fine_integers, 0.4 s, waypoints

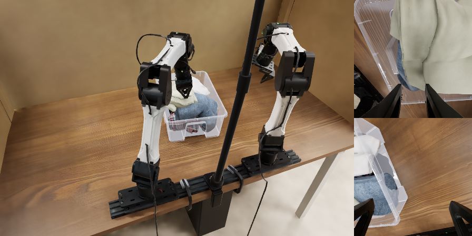R 298 -313 252, 30 17 -94, -51 -80 -31, 94. L 303 -1 223, -3 -14 -99, 97 -25 0, 29. Camera -559 313 867, 72 -23 -65, -31 -95 0
29847,-31319,25226,-27389,8317,-3493,9405,30298,-140,22258,24074,18672,-1674,2948

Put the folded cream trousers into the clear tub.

29858,-31322,25243,-27465,8246,-3444,9517,28627,7747,29258,21472,19429,384,4893
